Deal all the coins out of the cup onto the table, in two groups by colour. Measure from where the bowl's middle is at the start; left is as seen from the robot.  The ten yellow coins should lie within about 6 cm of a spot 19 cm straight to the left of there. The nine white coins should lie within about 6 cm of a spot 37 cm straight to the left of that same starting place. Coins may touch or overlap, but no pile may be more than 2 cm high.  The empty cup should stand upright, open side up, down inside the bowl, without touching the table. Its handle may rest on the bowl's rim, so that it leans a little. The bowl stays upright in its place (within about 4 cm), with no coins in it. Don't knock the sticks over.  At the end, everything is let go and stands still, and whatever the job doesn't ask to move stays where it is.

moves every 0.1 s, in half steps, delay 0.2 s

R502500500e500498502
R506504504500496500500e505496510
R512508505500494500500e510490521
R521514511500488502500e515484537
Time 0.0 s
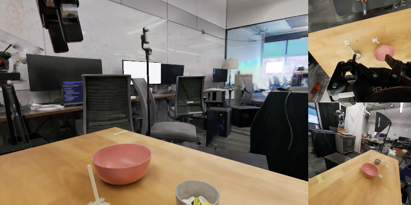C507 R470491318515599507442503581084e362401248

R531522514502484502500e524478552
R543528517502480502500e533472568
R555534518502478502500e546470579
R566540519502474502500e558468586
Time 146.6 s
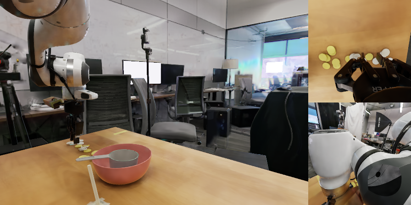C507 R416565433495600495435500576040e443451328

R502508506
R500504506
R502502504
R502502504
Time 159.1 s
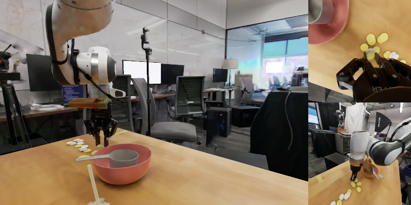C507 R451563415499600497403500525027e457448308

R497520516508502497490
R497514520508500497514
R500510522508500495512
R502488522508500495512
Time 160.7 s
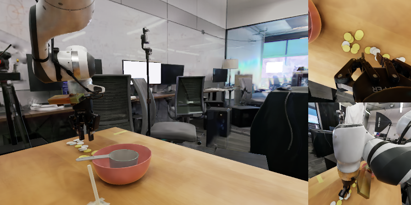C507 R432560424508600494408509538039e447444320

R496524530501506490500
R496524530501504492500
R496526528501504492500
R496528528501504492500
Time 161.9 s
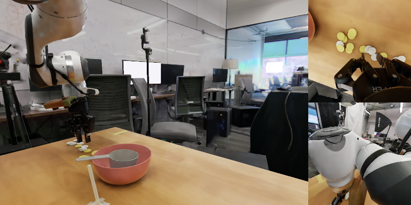C507 R428563428514599492411516542039e442446327

R499508508
hold
R500496500
R502494498
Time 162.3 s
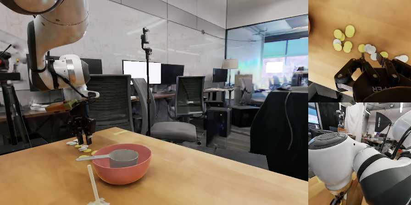C507 R429566430514599493411516543039e442449328

R502494496
R500494496
R500496496
R500496496
R500494496
R500496496
R500496496
R500492496500484502500
R500490496498470504500
R500488494498456506500
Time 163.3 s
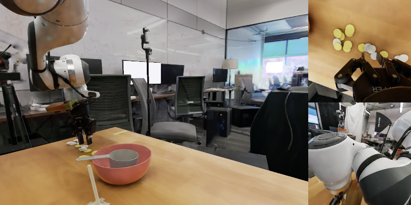C507 R429566430514599493411516542039e442449328

R500488494499448508500
R499490492499446510500
R497492492501444510500
R495494492501444512500
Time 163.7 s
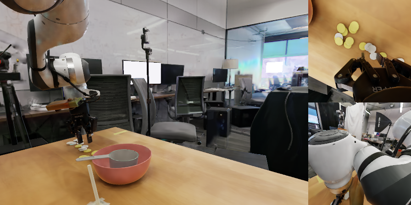C507 R429564430514599494404515525039e443449327

R493496492503444512500
R492498495503444512500
R490500497503444514500
R488502499505444514500
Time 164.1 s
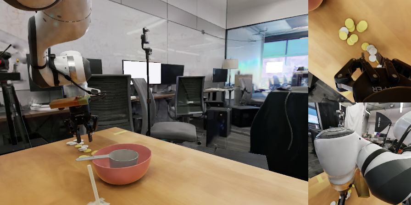C507 R429563428512599495401512498039e445448324

R486504501505444516500
R486508503505444516500
R486510505505444518500
R484512507505444518500
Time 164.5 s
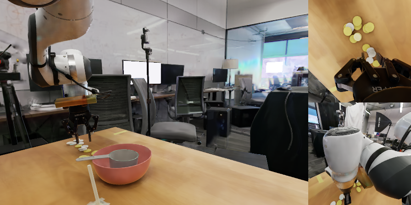C507 R429562426510599496404508472039e447448322

R485514509507444518500
R485516511507444518500
R487516513507444518500
R487516515507460516500
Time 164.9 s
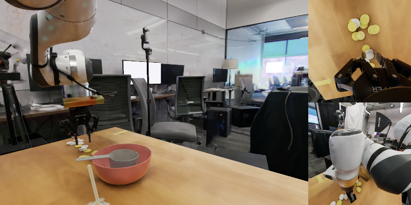C507 R429563424507600496415504447039e449449320

R489516517507476514500
R489518517509488511500
R489520519509492509500
R491520519509494509500
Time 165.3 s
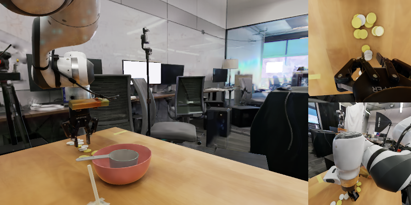C507 R428565423504600496426500433039e451452319

R493522519509496509500
R493524521509498507500
R495520520509498507500
R497516520509498507500
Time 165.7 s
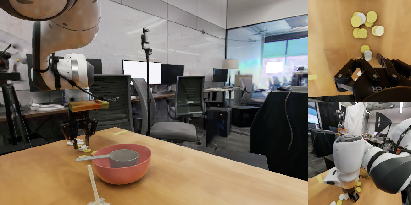C507 R427567423503600496427499431039e451453319

R498512522509498507500
R500510522509498507500
R500510522509498507500
R500510522509498507500
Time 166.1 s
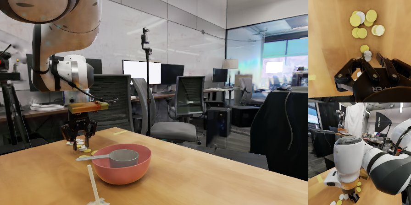C507 R427568423503600496427499431039e452454319

R501510518506498506500
R501508512504500504500
R498506506
R498502504
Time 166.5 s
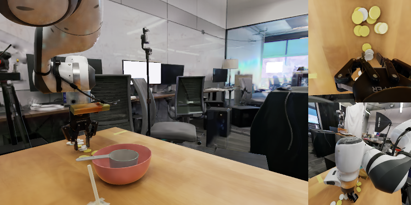C507 R427569425500600499428499431039e452455319

hold
hold
hold
hold
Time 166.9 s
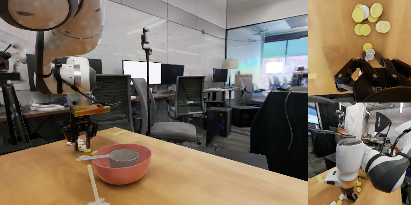C507 R427569426499600500428499431039e453456319

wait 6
R502496498
R502496498
R502496498
R502496498
R502496496
R500498496
R500498496
R498500496
R498500496
R498500494
R500500494
R500500494
R500500496
R500500496
R502500496
hold
hold
hold
hold
R502502496
R502504496
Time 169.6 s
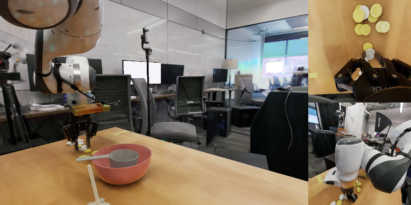C507 R427569426500600499428500431039e452456319

R502504496500500500477
R502504498500500500477
R502502498500500500480
R502502500500500500489
R502502500500500500490
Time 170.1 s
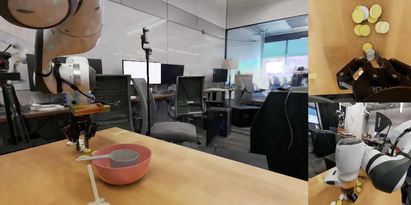C507 R427569426500600499428500431027e452455319

R502502500500500500490
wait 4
R500474500
R500448500
R498448500
R494456498
R492472497
R490486497
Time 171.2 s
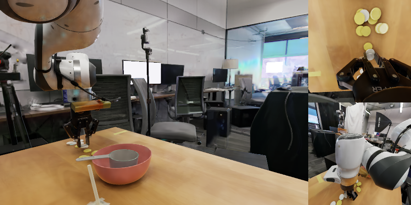C507 R428564426501600500427501431027e452453318

R492494499
R496496500
hold
hold
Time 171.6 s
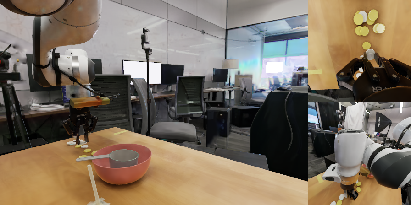C507 R427562425501600499427500431027e452452318

hold
hold
hold
hold
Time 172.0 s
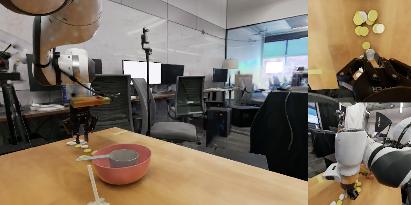C507 R427562425501600499427500431027e452452318

hold
hold
hold
R488494529499510512490
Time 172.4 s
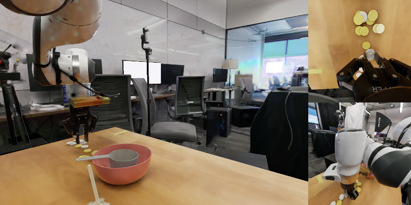C507 R427562425501600499428500431027e452452318

R476486556498518524490
R480486556500518522490
R477500574499520514490
R474514584498524506490
R473520574496522502490
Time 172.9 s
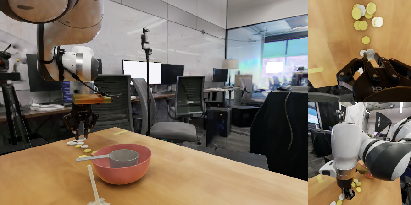C507 R425559430492600499424493436027e451454320

R474534580497526492490
R478548584497532482490
R489546567499528480490
R500544548499518480490
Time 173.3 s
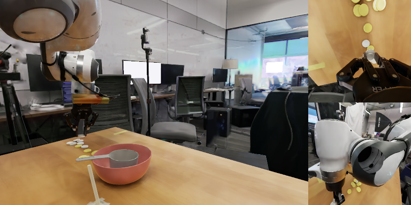C507 R420560439490599500418491443027e447459327

R510540529501512482490
R523534516501508486490
R525532510501508488490
R523524508501506490514
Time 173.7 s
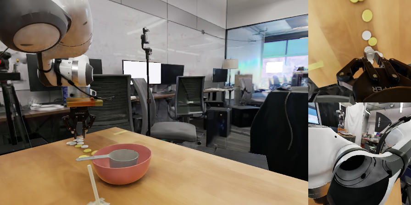C507 R416564445495600499414495449027e440461333

R519518509501506492513
R515494509502504502512
R513470509501504512500
R525466482501514512500
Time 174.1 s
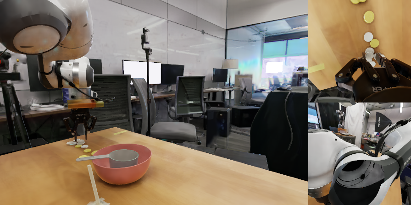C507 R418566445496600499414496450037e440462333

R539468455499524508500
R543482437498526500500
R544496419497530492500
R540502413497532486500
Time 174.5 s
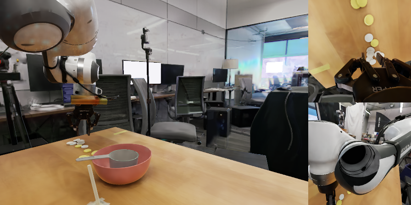C507 R422561444490600500411491455039e444461330

R536506419501530482500
R532504440503524482500
R531516452503520484500
R529522464505518484500
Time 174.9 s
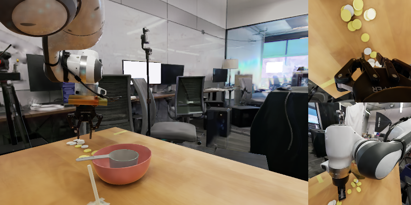C507 R427561431492600497405491470039e450456322

R528528472505518486500
R524526476505516486500
R523522482505514488500
R523518486505512488500
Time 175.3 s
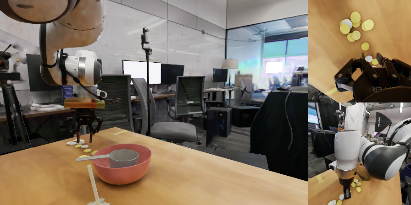C507 R429564426494600497403493477039e452454319

R523514488507510487500
R523514488507510487500
R521514488507510487500
R519510491505508488500
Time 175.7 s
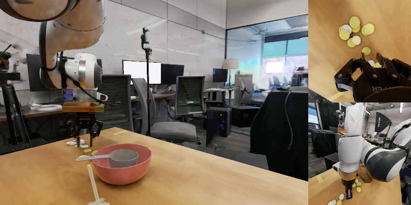C507 R430567424495600497402494481039e453454318

R518506495505506490500
R516504501505504490500
R514502503505504490500
R514502503505504490500
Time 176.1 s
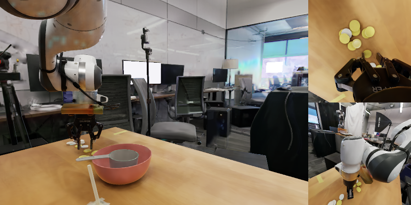C507 R431568423495600497402495483039e453453317

R514502503507504489500
R512500501505502492500
R506500500504500494500
hold
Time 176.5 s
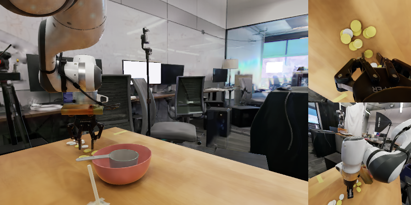C507 R432568423497600499401497484039e453453317

hold
hold
hold
hold
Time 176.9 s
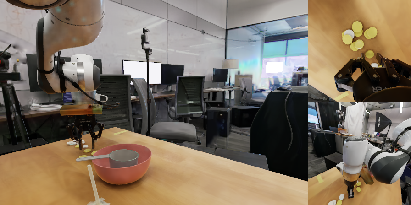C507 R433568423500600500401500484039e453451316

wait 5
R500506504
R500510502
R500512502
R500514504
R498514504
R496514506
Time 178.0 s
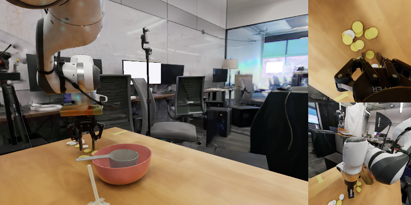C507 R433568422500600500401500484039e453451317

R497516508
R497516508
R497516508
R497516508
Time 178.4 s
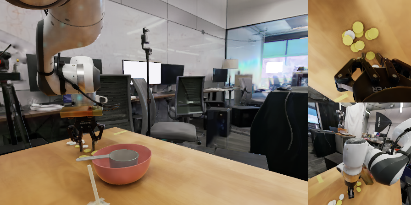C507 R433569422501600500401501484039e453451317

R497516508
R495514508
R495512508500502502477
R495512508500502502477
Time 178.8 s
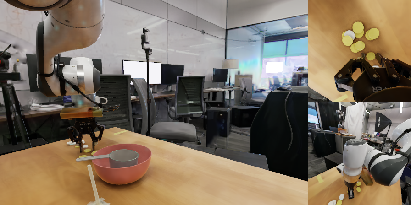C507 R433570422501600500401501484039e452451317

R494474504500502502480e502494494
R498442500498502502489
R503432482498486502490
R509428459496472502490
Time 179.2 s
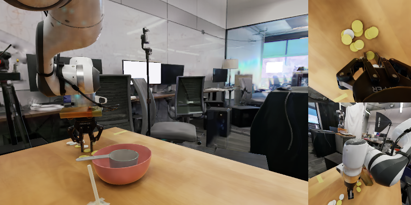C507 R433569423501600501401501484027e452451317

R509464437494458502490
R510500423492452503490
R503520436492464503490
R499526458496476504490
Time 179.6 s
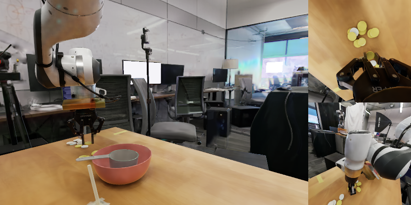C507 R434562421501600502404502472027e454447313

R496520478498486502490
R493514492500490504490
R492508501500494504514
R494504502500494504513
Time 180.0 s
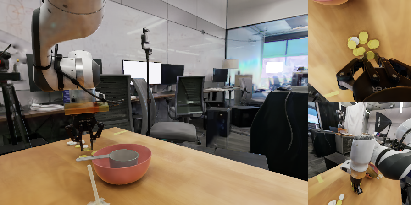C507 R435566415502600499408501462027e455447310

R494480504500496504513
R494458504502496504500
R482452529500482504500
R474452552500470504500
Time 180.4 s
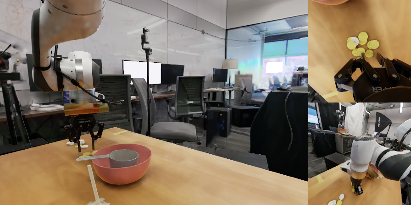C507 R435566415501600499408501461040e455447310

R479464544498472502500
R474482550494472502500
R472496550492472505500
R472506550492472507500
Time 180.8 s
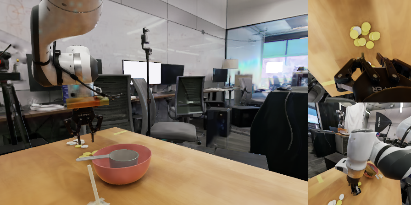C507 R433561421502600503413503451040e454447313

R477510540493480509500
R484522529493482509500
R491528519493484509500
R493530515492484507500
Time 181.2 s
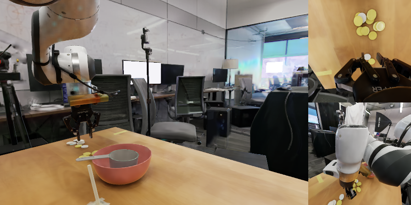C507 R429560428503600503419504441040e451449318

R495530512492486507500
R495526510492488507500
R495524510492488505500
R497522510492488505500
